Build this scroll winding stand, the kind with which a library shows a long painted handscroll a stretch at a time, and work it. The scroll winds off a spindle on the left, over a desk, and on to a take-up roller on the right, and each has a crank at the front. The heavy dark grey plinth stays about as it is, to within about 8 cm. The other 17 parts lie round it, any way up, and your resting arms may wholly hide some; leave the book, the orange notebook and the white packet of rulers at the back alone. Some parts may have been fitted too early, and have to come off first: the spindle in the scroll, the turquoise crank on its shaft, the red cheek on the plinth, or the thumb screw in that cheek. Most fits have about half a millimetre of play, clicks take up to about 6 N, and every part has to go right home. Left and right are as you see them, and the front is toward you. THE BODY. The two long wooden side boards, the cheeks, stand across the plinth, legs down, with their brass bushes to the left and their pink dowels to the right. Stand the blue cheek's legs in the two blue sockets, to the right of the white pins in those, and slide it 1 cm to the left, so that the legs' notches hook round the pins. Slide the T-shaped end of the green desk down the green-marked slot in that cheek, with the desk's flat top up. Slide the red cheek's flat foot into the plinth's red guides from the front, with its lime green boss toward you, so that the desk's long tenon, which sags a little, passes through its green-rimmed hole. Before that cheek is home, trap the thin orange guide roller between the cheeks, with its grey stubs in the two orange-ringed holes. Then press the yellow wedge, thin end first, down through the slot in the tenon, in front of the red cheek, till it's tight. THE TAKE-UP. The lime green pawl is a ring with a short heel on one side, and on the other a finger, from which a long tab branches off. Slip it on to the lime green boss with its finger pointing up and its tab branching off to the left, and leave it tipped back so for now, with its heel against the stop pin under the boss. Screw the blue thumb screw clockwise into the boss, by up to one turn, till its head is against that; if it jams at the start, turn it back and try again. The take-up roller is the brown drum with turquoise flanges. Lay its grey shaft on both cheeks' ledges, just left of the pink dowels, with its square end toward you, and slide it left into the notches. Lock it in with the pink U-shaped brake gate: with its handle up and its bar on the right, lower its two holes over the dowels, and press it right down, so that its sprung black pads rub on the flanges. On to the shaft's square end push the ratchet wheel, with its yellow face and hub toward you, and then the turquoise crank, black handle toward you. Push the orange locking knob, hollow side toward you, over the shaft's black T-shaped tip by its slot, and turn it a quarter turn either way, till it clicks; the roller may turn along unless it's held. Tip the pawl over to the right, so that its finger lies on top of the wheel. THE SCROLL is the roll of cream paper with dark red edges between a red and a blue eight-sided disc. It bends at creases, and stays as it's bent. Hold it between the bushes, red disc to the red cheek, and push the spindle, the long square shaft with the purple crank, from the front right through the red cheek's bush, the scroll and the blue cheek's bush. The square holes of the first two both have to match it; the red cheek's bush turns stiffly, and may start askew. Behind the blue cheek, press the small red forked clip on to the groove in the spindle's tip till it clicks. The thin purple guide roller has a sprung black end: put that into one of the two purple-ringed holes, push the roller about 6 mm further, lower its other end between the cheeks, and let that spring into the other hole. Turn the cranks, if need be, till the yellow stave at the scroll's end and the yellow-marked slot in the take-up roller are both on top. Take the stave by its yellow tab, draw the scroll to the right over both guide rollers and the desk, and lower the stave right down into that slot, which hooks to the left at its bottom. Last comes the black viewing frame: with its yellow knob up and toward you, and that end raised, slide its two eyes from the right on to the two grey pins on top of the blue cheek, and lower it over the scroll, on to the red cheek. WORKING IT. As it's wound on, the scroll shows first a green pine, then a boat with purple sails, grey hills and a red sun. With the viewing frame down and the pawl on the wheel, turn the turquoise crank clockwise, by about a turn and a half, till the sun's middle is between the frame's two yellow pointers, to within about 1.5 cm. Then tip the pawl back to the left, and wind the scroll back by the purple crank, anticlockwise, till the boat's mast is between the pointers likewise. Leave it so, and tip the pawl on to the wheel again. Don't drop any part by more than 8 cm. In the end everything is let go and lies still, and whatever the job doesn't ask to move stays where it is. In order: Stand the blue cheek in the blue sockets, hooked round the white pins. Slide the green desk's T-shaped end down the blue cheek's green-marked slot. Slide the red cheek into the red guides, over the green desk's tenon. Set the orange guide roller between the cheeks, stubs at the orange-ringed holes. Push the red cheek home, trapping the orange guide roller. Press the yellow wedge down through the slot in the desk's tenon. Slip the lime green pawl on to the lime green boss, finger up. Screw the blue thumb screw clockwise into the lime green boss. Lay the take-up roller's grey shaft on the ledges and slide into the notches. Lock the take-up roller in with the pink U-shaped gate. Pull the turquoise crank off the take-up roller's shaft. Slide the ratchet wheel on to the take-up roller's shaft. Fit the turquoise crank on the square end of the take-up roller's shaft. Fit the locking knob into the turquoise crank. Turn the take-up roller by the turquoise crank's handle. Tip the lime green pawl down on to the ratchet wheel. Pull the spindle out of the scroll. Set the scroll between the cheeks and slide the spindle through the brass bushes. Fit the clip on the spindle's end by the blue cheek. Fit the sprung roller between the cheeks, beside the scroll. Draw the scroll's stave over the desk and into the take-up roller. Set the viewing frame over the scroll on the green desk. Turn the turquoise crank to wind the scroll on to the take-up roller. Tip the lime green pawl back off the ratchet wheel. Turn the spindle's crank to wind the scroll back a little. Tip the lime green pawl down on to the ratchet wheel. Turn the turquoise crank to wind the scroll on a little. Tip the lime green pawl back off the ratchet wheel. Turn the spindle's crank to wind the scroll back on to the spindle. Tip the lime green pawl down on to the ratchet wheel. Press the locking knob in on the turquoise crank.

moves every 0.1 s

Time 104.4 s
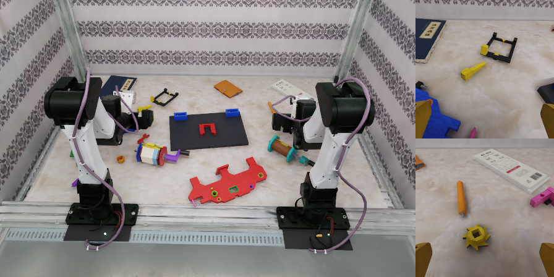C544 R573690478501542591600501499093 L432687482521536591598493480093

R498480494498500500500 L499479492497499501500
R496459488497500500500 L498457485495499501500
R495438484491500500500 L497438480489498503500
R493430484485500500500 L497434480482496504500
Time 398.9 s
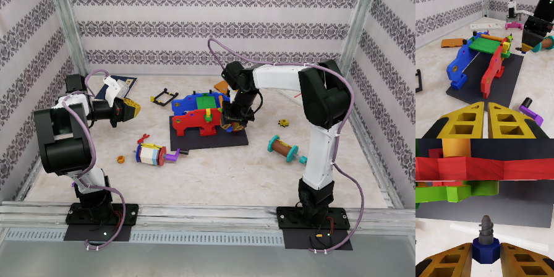C544 R515684457473595519596525510022 L444659452583529548550501413000

R497496502
hold
hold
hold
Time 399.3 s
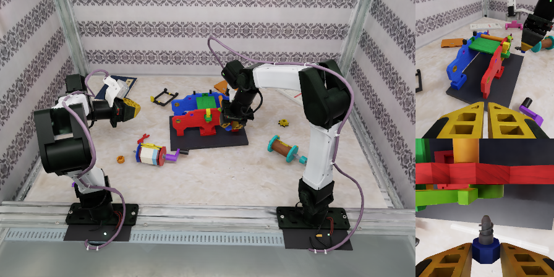C544 R515683457472594519596526511022 L444659452583529548550501413000

R500500502
R500500505
R500501507499500499490
R501501508
R502502504
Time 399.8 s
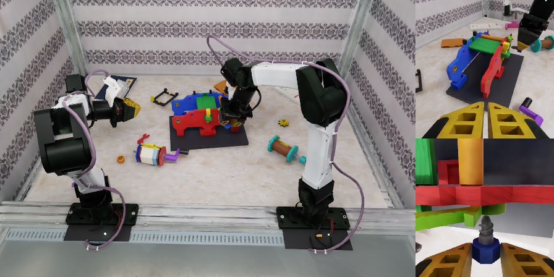C544 R514683460472594519596526512022 L444659452583529548550501413000

R503502500
R503502497
R502501497
R502501497
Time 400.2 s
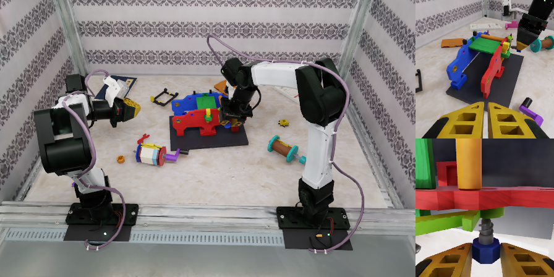C544 R514683461472594519596526512022 L444659452583529548550501413000

R502501497
R502501498
R502501499
hold
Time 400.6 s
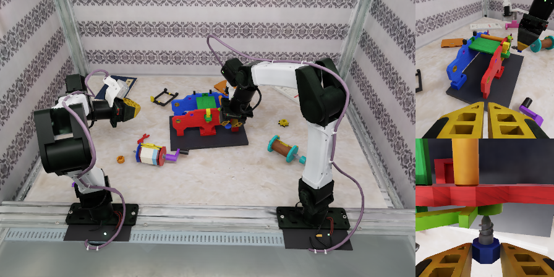C544 R515683460473595518596525511022 L444659452583529548550501413000

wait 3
R499500502
R498500504501500501490
R497499504
R497499504502500502490
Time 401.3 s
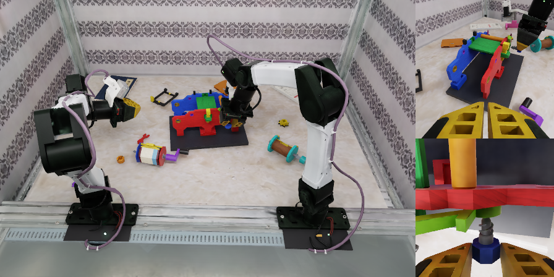C544 R515684460473595518596525511022 L444659452583529548550501413000

R497498508504500502490
R497497511506500502490
R497497512507500502490
R497497513506499502490
R497496514504498501490
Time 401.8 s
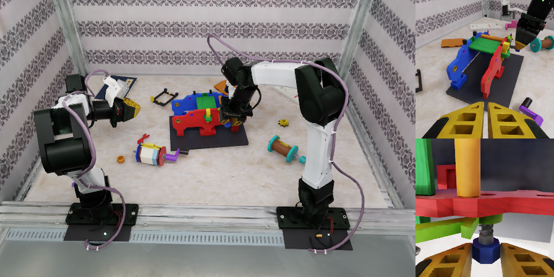C544 R514683462472594520596526512022 L444659452583529548550500413000

R498496514503498501490
R497496511501500501490
R496496510501502501490
R496496510503504501490
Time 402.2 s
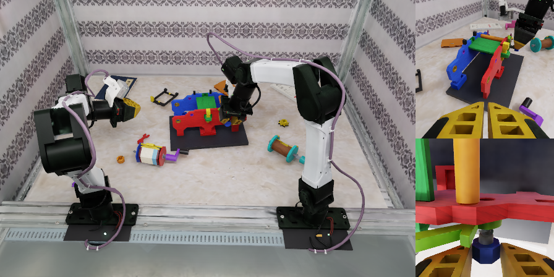C544 R514683463473595517596525513022 L444659452583529548550500413000

R496496510506506502490
R496497510508504502490
R497497510509502503490
R497497510508502503490
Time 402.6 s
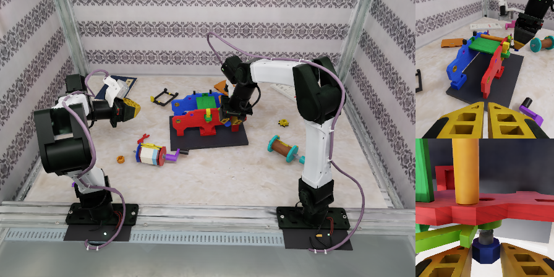C544 R514683463472595517596526512022 L444659452583529548550500413000

R497497511506502502490
R497497510505502502490
R496496510505501502490
R496496510505501502490
R497496510506502502490
R497497510506502501490
R497497510505502502490
R496497509505501502490
R496497509505501502490
R496497509505501502490
R497497505506501506490
R498498503506501510490
